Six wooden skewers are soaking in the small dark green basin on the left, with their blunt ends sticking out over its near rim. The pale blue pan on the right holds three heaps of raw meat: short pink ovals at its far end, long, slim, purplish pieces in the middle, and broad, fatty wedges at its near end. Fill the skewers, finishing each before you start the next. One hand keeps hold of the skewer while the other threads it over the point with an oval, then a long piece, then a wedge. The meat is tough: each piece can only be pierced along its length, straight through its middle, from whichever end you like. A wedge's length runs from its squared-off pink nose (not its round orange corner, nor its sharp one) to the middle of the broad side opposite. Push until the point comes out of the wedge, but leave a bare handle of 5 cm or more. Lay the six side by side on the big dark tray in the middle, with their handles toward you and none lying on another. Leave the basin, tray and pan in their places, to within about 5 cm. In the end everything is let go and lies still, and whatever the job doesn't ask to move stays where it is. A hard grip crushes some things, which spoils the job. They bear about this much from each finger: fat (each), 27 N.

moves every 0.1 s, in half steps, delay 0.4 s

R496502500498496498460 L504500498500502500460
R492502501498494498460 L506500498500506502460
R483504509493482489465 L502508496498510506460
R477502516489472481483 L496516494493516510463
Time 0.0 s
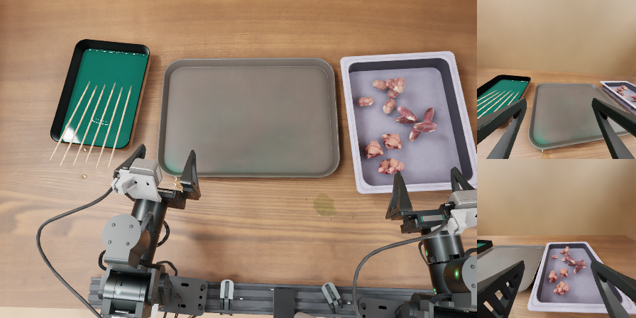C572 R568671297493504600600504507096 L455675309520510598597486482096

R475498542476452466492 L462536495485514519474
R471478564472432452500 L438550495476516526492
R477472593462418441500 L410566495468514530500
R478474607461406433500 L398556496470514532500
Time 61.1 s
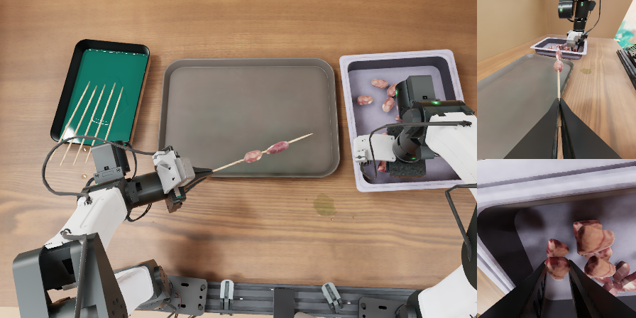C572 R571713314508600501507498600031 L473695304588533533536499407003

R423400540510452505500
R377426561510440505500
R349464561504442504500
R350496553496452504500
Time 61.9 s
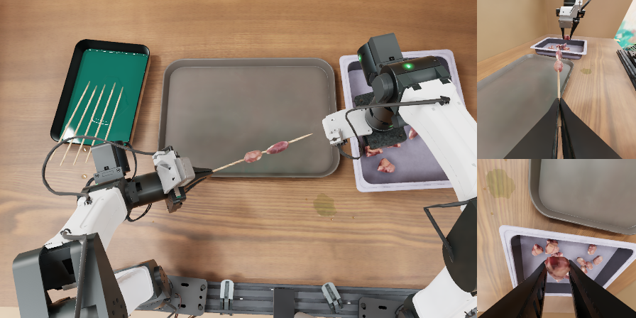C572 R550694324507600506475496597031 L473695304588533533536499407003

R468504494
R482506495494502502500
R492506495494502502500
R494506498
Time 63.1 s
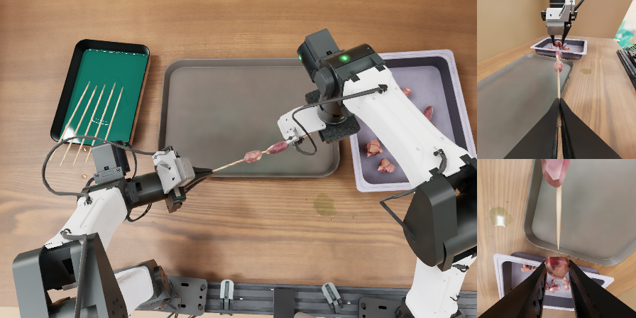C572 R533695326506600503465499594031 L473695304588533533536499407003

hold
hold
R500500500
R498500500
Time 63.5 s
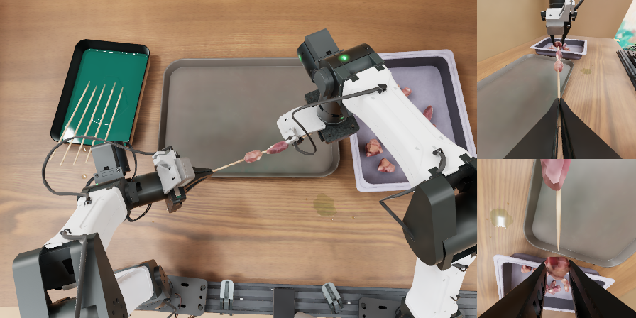C572 R532695326505600503465499594031 L473695304588533533536499407003

R494500500
R490500497
R488500495
R486500495
R486500495
R481500493500502502500
R477500490
R461500485500504506500
R447498480497506508500
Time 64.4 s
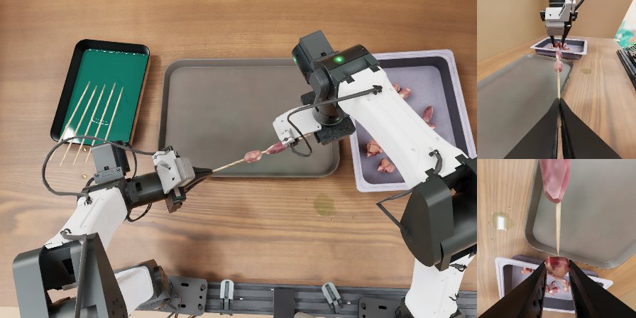C572 R530695325505600503464499593031 L473695304588533533536499407003

R449498482498504506500
R457498485
R473500490
R483500493
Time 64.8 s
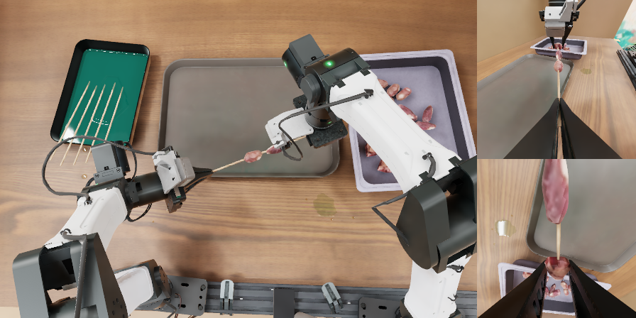C572 R525695324504600503465499594031 L473695304588533533536499407003

R490500495
R492500497
R494500498
R496500498
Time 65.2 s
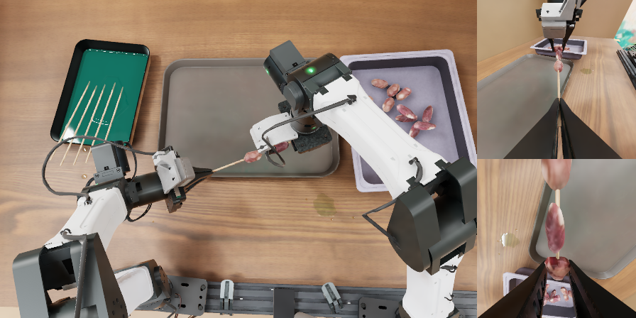C572 R519695321502600502465499594031 L473695304588533533536499407003

hold
hold
hold
hold
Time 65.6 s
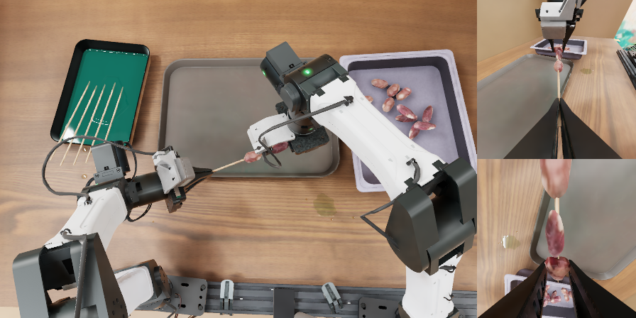C572 R518695321502600502466499594031 L473695304588533533536499407003

R498500500500498500522
R500500500500498500522
R500500500500498500512
hold
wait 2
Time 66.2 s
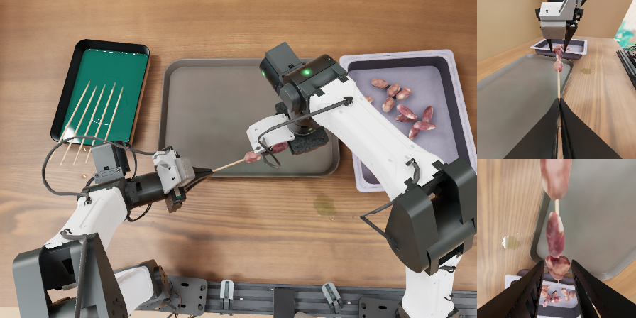C572 R517695321502600502466499594052 L473695304588533533536499407003

R500500502
R500498502
R508480507502502500500
R515464509502506500500
R533458521502544502500
R548458534502580502500
R561474543500620500500 L500500500494498500498
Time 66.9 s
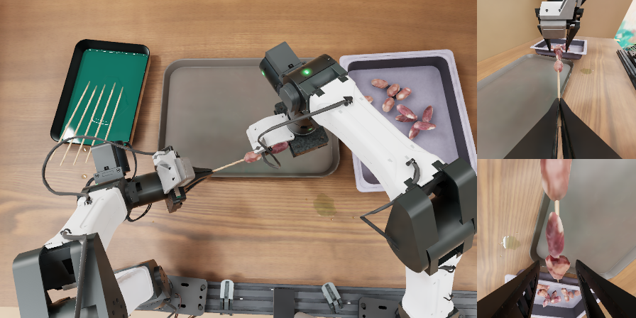C572 R517695320502600502466499594052 L473695304588533533536499407003

R563492547500644500500 L500502500488494499498
R559510543498656500500 L495502508482482499498
R557512540496662500500 L491502515478470498498
R559508543498664500500 L484500527476452498498
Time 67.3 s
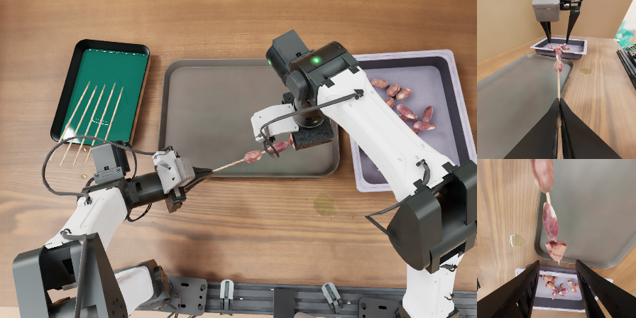C572 R521688322502600501485499599052 L473695304588533533536499407003

R559506545498664500500 L479498537474440498498
R561506545498664502500 L470496546474426498498
R563508547498664502500 L462496555476416496498
R567508547498664502500 L455498561480408496498
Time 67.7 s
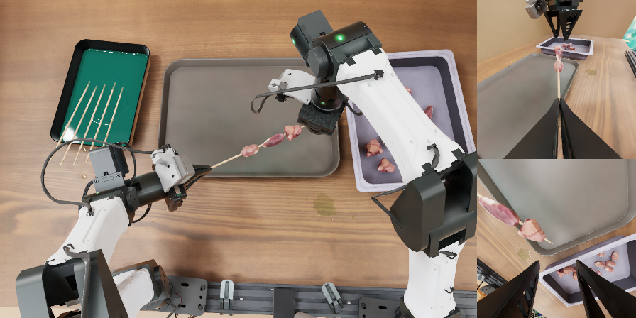C572 R529689329503600498554500584052 L471694306584534542544500410003

R566508549496664502500 L447498566482404497498
R568508549496664502500 L439504562486402497498
R568510549496664504500 L430506557490400499498
R570510549496664504500 L427518541492400499498
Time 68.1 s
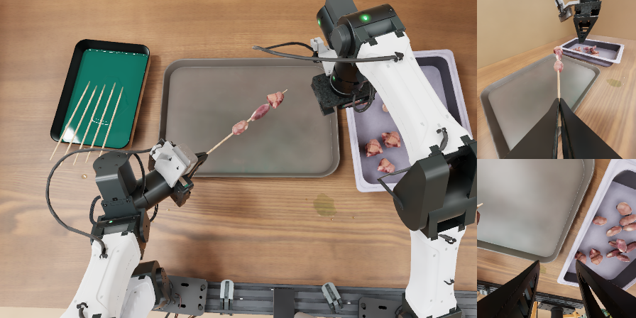C572 R538690336500600496598501521052 L470690312568536564568501427003

R571510547496662504500 L425524530496400502498
R569514545496648502500 L432540521494412502498
R565518539496634502500 L439550513492422503498
R550532528496592500500 L451562506488446505498
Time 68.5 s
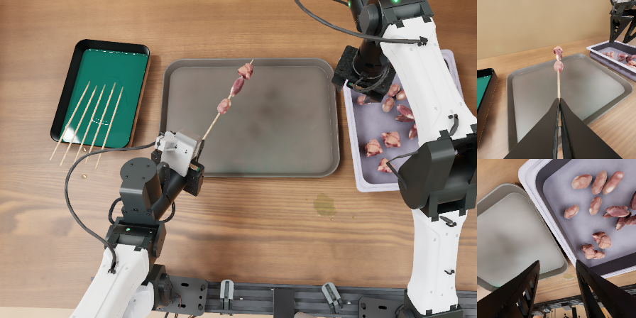C572 R547691344496600496584501446052 L468690319540540582590498457003

R535540517496556500500 L468562502488468505498
R523534510498530498500 L474550502492480503498
R518530499496516498500 L482544501492486503498
R516522495496512498500 L484530501494488502498
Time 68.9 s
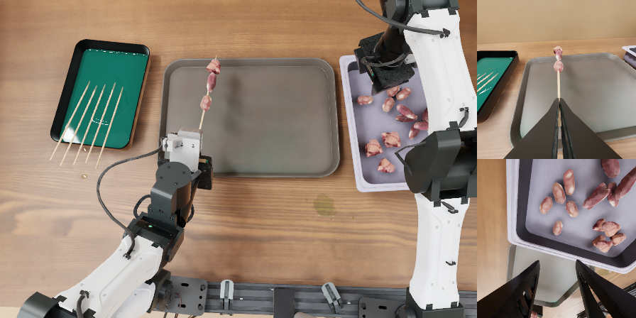C572 R556693351492600499531501405052 L465697321512546588599498488003

R518512495496510498500 L484520503498490502498
R518506495498508498500 L484508505502490502498
R516504497498508496500 L486508501500492504498
R516504495498506496500 L486506501500492504498
